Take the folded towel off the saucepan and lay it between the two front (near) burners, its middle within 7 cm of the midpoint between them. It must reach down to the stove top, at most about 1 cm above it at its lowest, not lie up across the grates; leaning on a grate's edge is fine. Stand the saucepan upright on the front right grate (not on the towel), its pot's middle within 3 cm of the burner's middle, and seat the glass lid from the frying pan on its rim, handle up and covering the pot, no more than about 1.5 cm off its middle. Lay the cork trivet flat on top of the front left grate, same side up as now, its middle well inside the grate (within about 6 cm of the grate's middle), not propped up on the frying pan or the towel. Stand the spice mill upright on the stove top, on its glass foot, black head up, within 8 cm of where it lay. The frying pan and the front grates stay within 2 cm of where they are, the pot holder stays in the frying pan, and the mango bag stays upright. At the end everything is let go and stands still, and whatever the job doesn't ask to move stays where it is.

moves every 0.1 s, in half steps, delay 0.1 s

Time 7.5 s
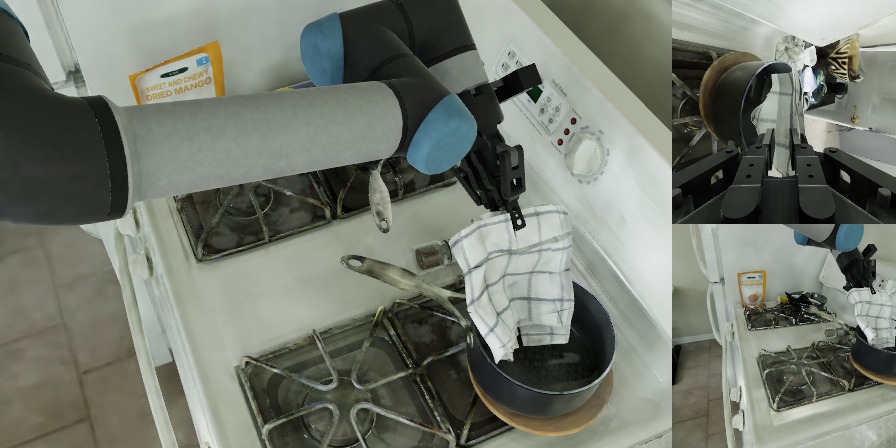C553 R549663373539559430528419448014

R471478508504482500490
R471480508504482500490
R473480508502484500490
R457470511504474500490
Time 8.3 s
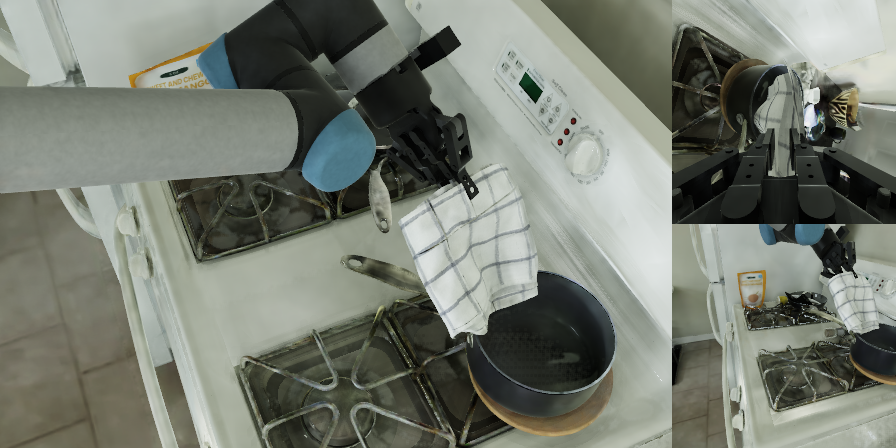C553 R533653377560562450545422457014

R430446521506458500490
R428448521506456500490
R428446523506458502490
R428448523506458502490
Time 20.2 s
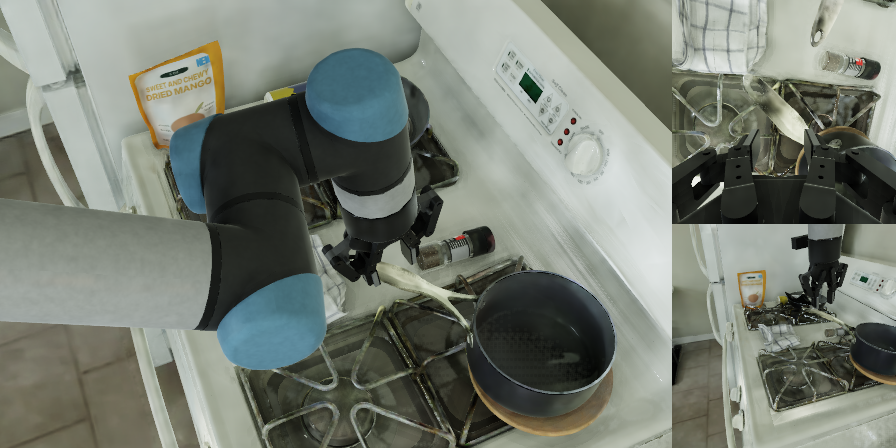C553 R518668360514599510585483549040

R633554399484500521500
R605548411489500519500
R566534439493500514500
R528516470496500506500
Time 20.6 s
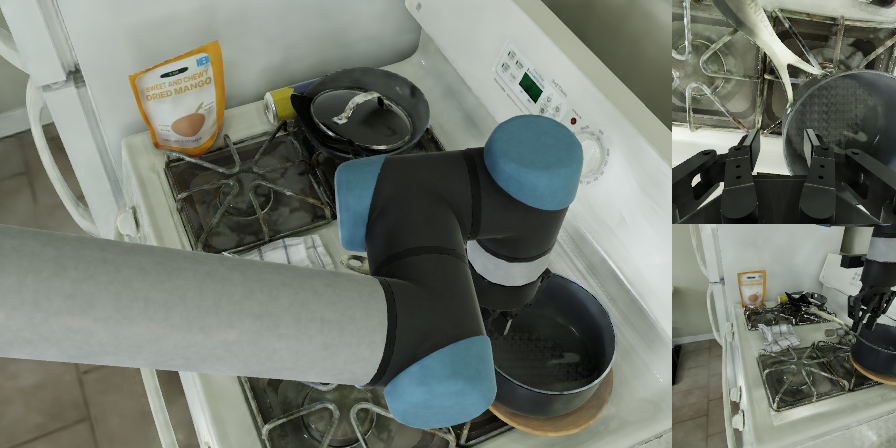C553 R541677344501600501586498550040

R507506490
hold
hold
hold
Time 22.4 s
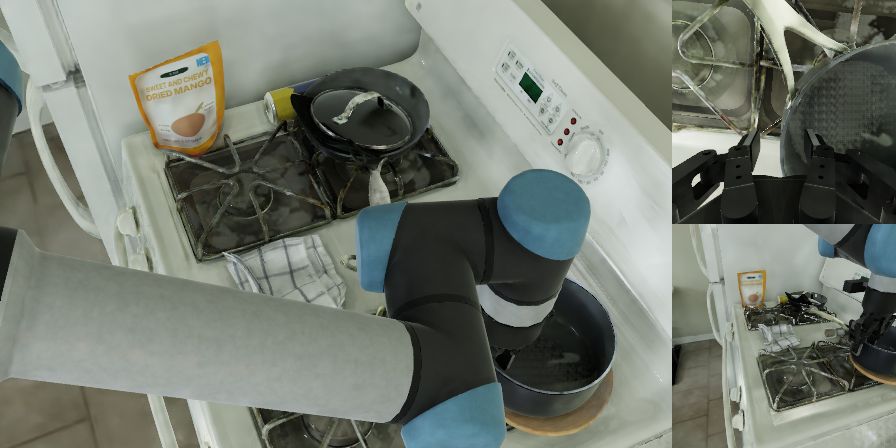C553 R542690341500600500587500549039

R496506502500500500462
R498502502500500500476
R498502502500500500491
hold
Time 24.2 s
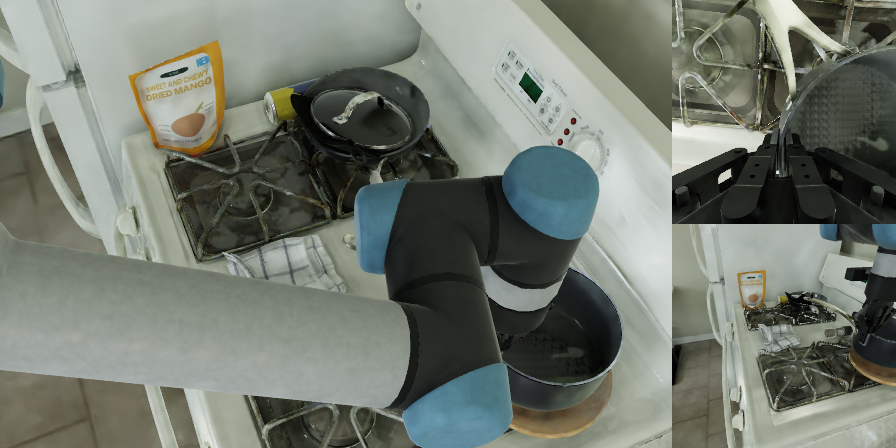C553 R541682341499600500587501549004

R502494502
R502496502
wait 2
R490496495500498500497
R463496481500488500497
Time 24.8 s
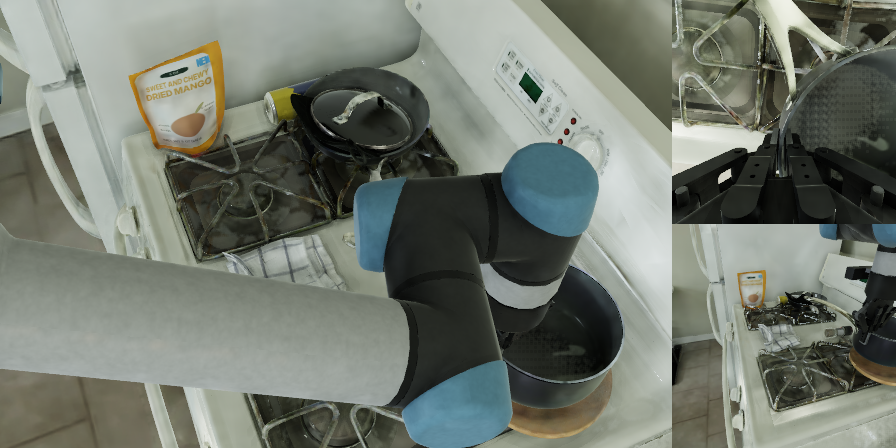C553 R541682342500600500587500549004

R424498463500476500497
R386504446500462500497
R358510438500456500497
R340518439500452502497
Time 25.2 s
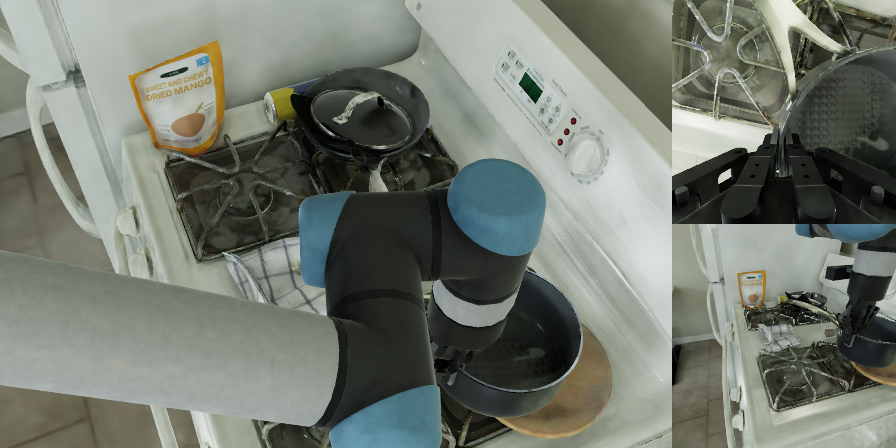C553 R527681335500600500577500563004

R336526444500454502497
R345530455500458502497
R370530467500466500497
R415522480500478500497
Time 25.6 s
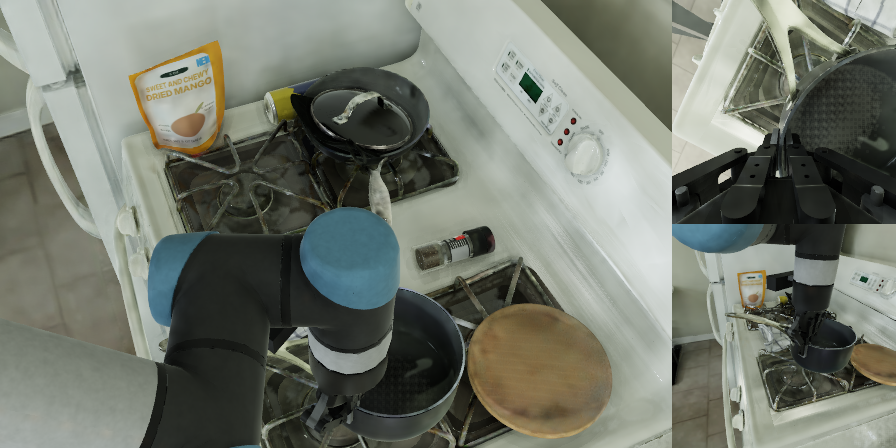C553 R499685326500600500557500582004

R461514489500490500497
R488508495
R496506498
R496506498
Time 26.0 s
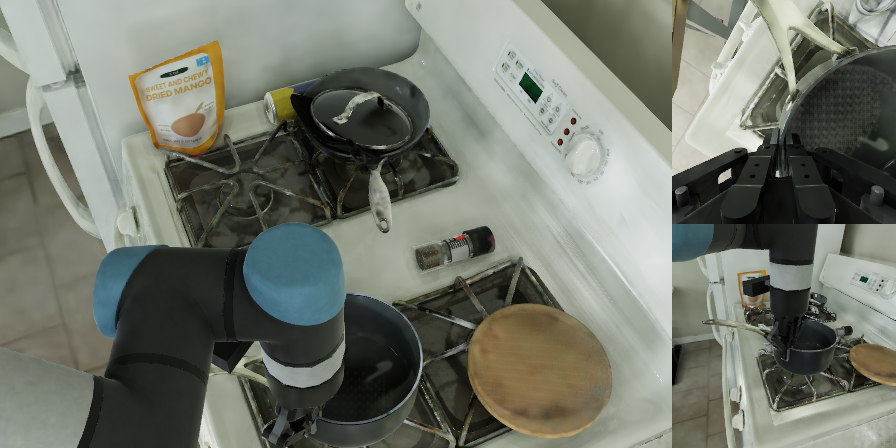C553 R491687324501600500551500586004

R496504498
R496504498
R498504498
R498504498
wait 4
R500514500
R498526500
R498534500502500502497
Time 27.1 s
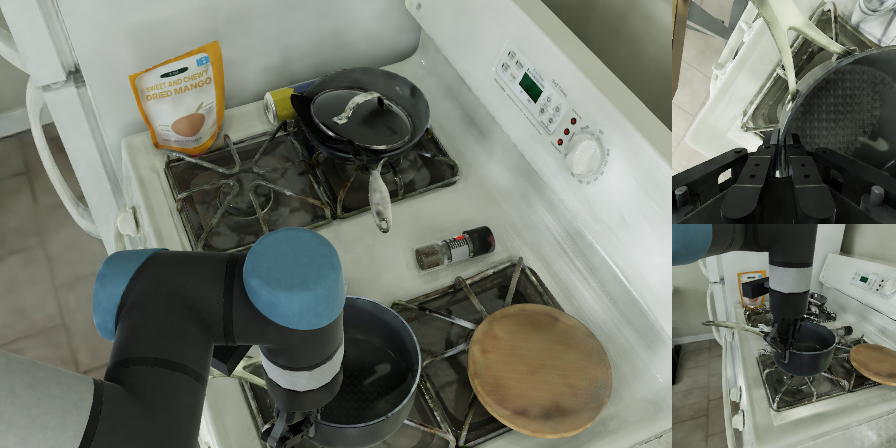C553 R491688324500600500551500586004

R498530500
R500522500
R498516502
R500508502500500500537
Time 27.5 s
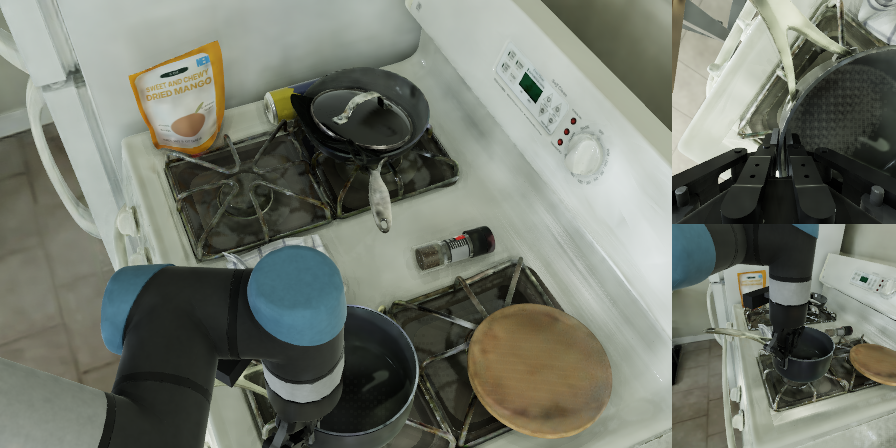C553 R491693324500600500551500586004

R498506502500500502537
R498504502500500502536
R498504502500500502524
R500502502500500500512
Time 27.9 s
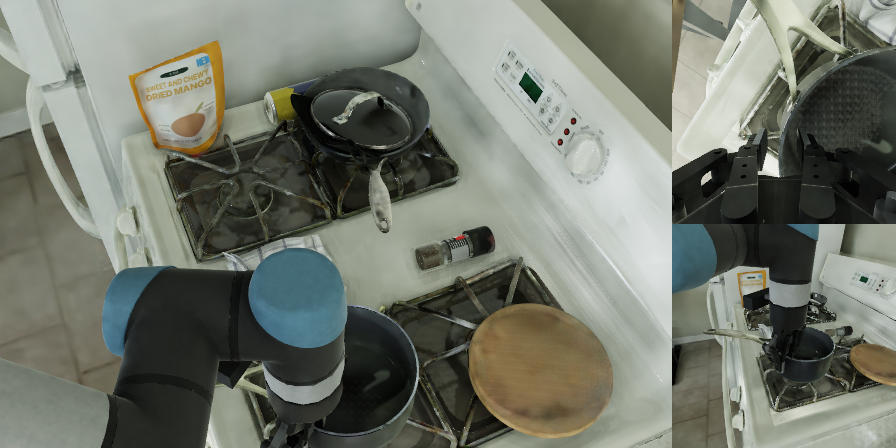C553 R491694324499600500551500586034

hold
hold
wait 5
R500452500
R500404500
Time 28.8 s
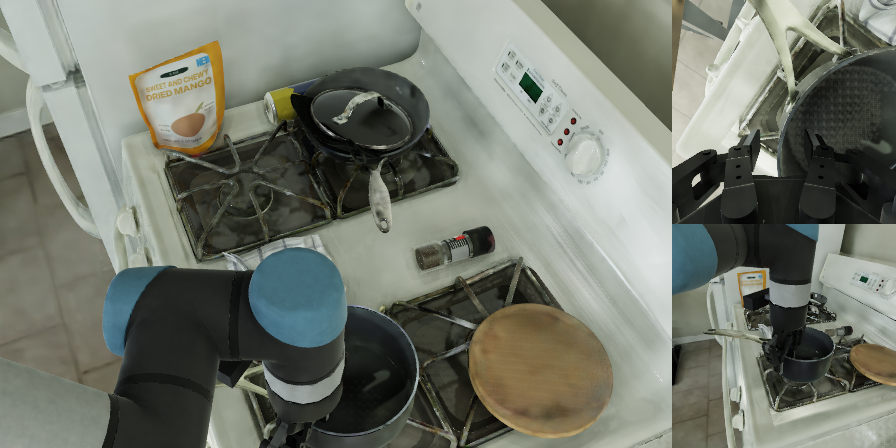C553 R491693324499600500551500586040

R513398481515498493500
R525430462527496484500
R534454446538494479500
R532454446538494479500
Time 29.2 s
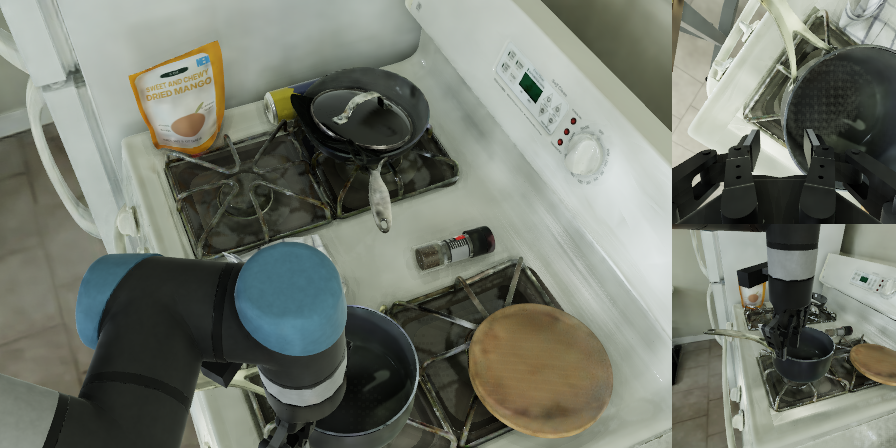C553 R493679320504599511549489586040

R520470465525496488500
R507486484510500495500
hold
R500496498
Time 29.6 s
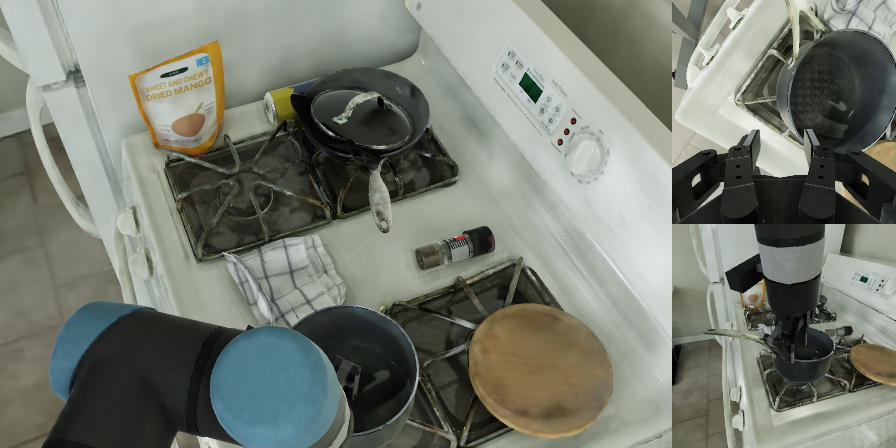C553 R496675315510596525546474584040

R502496498
R502496498
R502496500
R502496500
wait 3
R516502503504498496500
R555512512515496493500
R611528524531494486500
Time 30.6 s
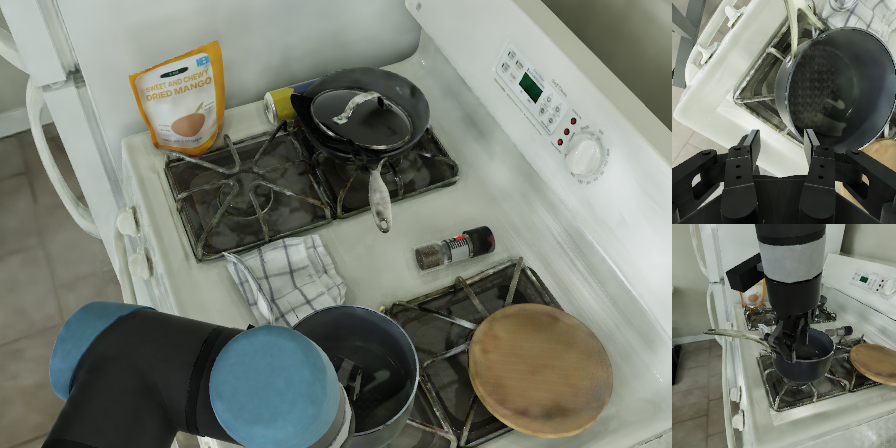C553 R498675315511596526546471584040

R660546533545494481500
R684562535554492476500
R688572531556492474500
R673578522554492472500
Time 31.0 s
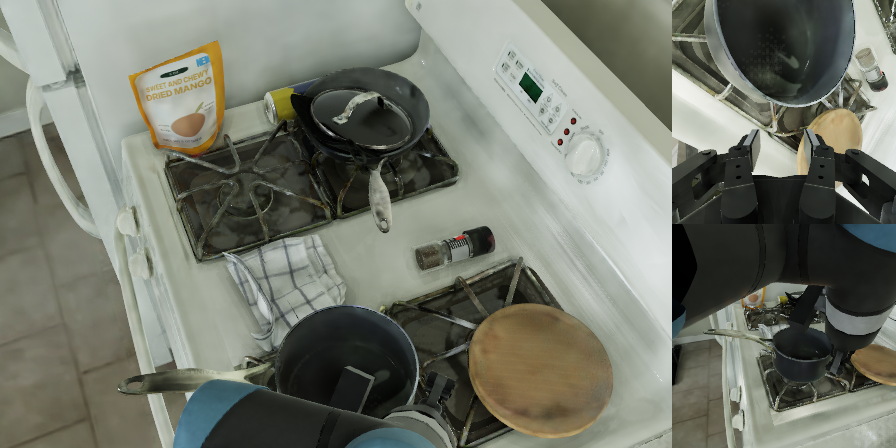C553 R526683321521583552537444574040

R645578512548494473500
R606570505540496479500
R564548501525498486500
R526526500512500495500
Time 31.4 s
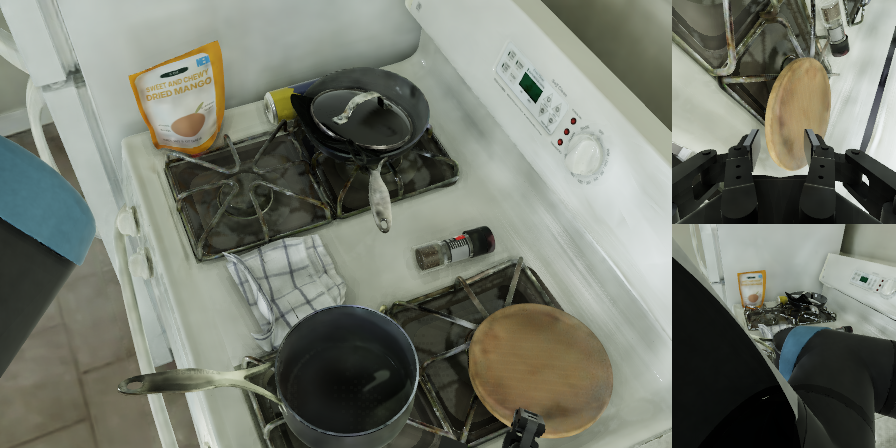C553 R551695324530560574523420556040

R506512498
R498508500
R498508498
R498508498
R498506500
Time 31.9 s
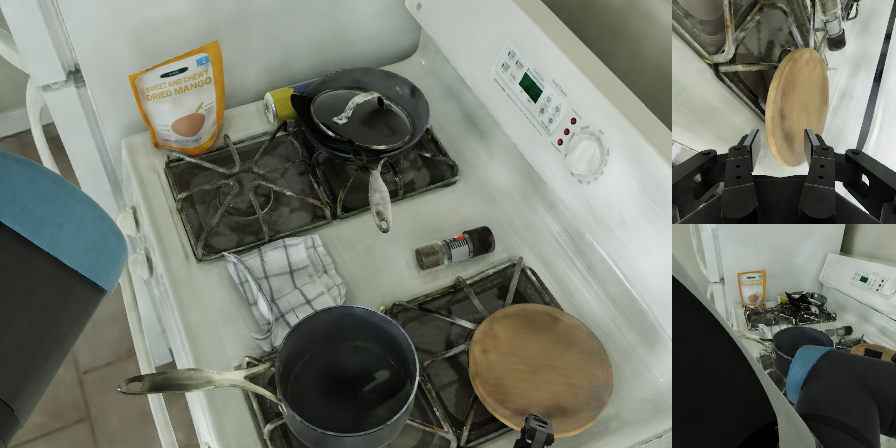C553 R553696324531557576522418553040

hold
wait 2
R501510510
R505518518
R506522525
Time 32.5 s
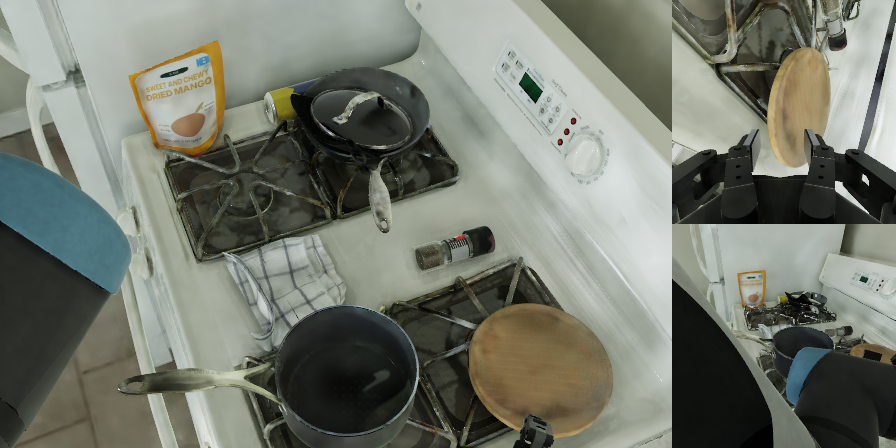C553 R553698324531557576522418553040

R508522525
R508520525
R510520525
R510520525498498500500
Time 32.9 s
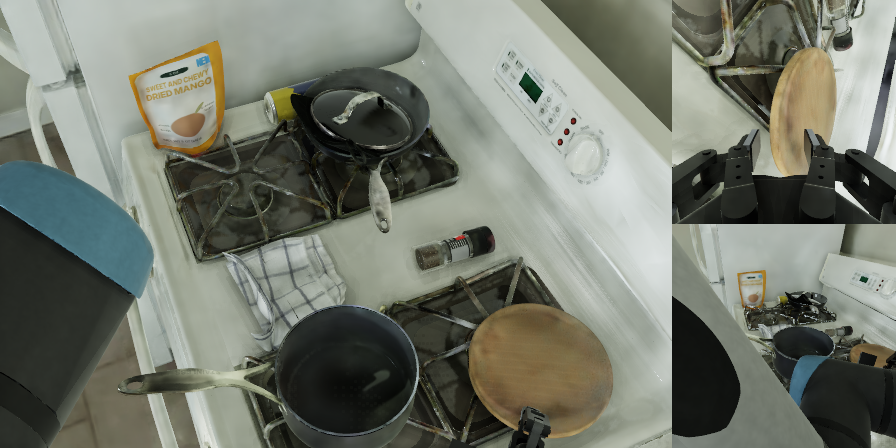C553 R554702328531557576523418553040

R510518523
R507512517
R505506510
R504500506500500498460
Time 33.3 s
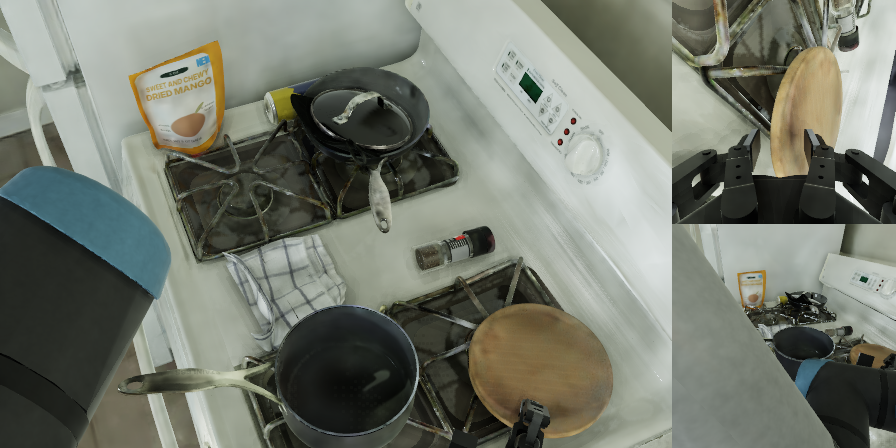C553 R555705332530558576522418553040

R504500504500500498460
R502498502500500500462
R502500502500500500476
R500500502500500500478
